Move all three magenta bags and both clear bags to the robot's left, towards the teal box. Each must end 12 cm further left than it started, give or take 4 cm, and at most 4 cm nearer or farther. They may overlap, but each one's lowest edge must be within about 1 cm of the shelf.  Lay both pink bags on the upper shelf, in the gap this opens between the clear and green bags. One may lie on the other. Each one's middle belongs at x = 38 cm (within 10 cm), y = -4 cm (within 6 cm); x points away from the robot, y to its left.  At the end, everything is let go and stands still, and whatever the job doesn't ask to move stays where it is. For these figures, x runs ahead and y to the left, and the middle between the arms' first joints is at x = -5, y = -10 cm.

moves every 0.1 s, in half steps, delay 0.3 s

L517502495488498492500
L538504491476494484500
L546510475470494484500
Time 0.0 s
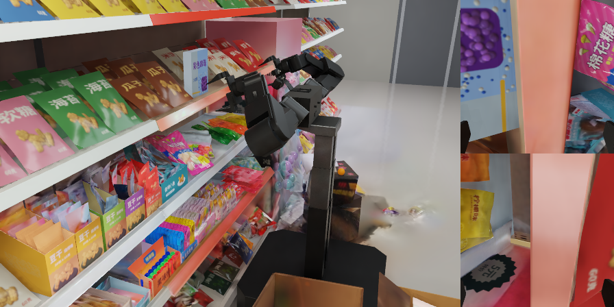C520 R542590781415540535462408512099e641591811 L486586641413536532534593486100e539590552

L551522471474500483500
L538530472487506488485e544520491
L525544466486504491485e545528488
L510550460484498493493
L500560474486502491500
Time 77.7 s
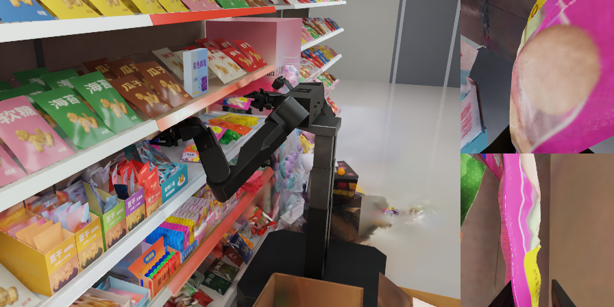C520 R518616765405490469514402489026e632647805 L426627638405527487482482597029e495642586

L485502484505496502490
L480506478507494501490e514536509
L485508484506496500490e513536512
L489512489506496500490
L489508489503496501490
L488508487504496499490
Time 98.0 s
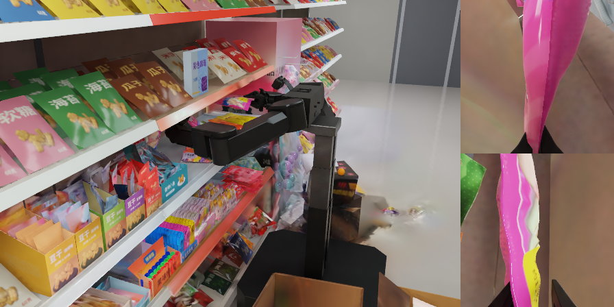C520 R518616765405490469514402489026e632647805 L451612676497497600448585501002e500600570

L506496435499486518498
L503498436499484518498
L499502434498482516498
L500500431497482519498
L499502444495484515498
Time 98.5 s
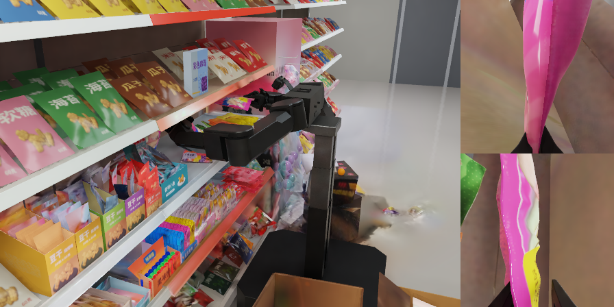C520 R518616765405490469514402489026e632647805 L452610660483495598435576493002e513597561

L494506442493482516498
L496508435491480521498
L494510447492484512498
L490512444490484513498
L492512447485486517498
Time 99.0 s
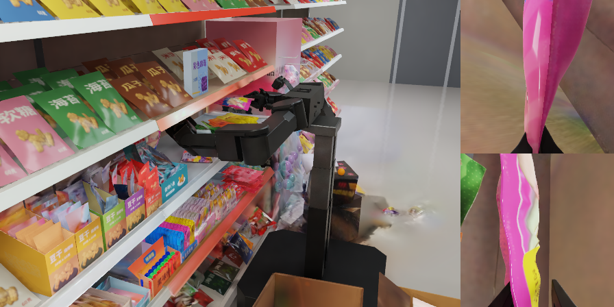C520 R518616765405490469514402489026e632647805 L452608646470493595425563481002e524594556

L491512450486488514498
L488506449486486514498
L488506460486488512498
L492502464486490514498
L490496470490490513498
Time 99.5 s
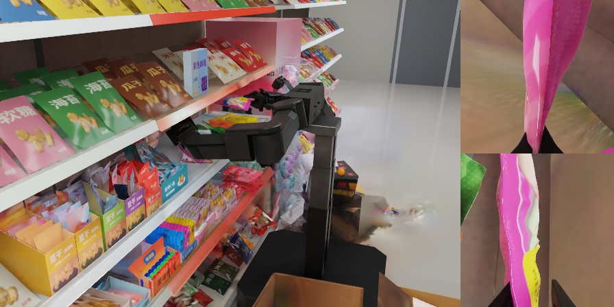C520 R518616765405490469514402489026e632647805 L451609634461497592420550468002e532592553

L490494476491492510498
L494492479489494511498
L490492476490494513498
L490494474488494513498
L490494474487492512498
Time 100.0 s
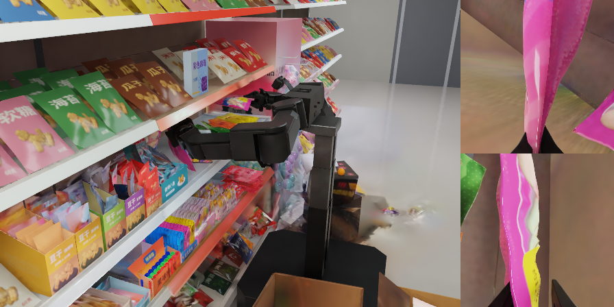C520 R518616765405490469514402489026e632647805 L451610629456502590418540459002e536591552

L493492481493494509498
L495492487
L495496493
L495498493
L495498493
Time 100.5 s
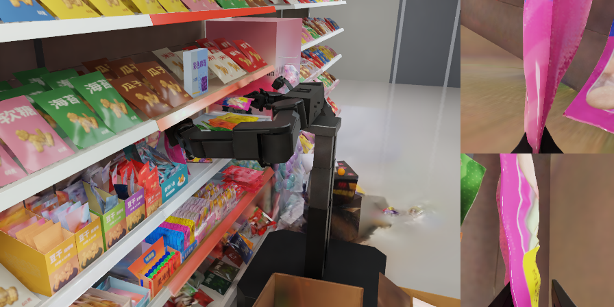C520 R518616765405490469514402489026e632647805 L450609625453505588417531454002e538591552

L495498493
L495496493
L499498496
hold
hold
hold
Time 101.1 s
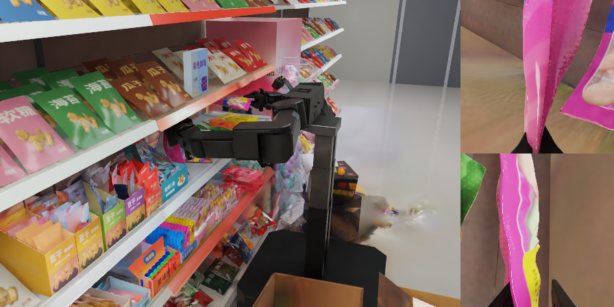C520 R518616765405490469514402489026e632647805 L449609625453505588417529453002e538591552

L496498495496502506498
L491498493490502513498
L484496491489502515498
L485496495491504514498
L487498501495502509498
L491502504496502506498
L495506504
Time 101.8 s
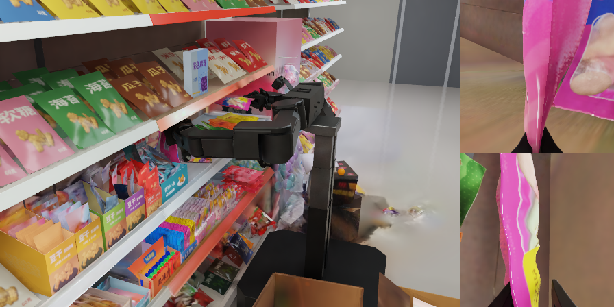C520 R518616765405490469514402489026e632647805 L448609622453508588414518452002e538591552

L493508505
L495508504
L498508505
L498508505
L498508505
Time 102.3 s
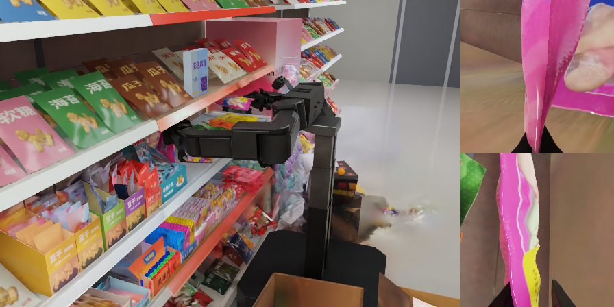C520 R518616765405490469514402489026e632647805 L447609621453508588413513452002e537591552

L498508505
L498506505
L500504504
L501504502
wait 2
L499504503
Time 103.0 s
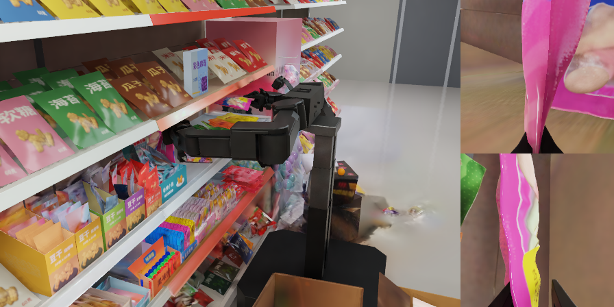C520 R518616765405490469514402489026e632647805 L446609622453508588413513453002e537592552

L499506503
L499510503
L500512500497500497498
L500512500
L501510502
L501510502
L501514502
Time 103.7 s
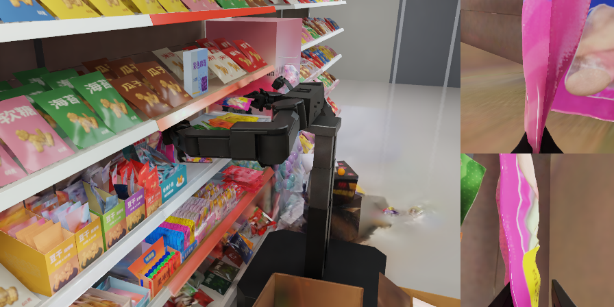C520 R518616765405490469514402489026e632647805 L446610622454508588413512453002e536592552

L501514502
L501514502
L501512502
L501514502
L501512502
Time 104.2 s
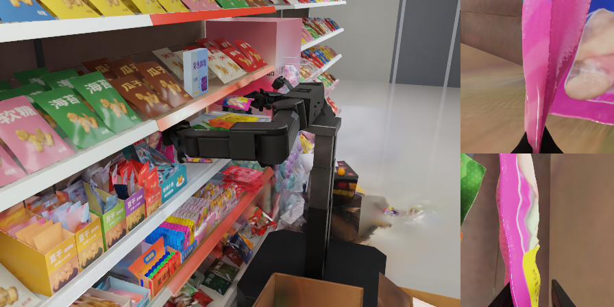C520 R518616765405490469514402489026e632647805 L446610623454508588413512453002e536592552

L500500500500500500498
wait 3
L499504498499500498514
L497502497501500497507
L497500497501500497516
L497502499499500498510
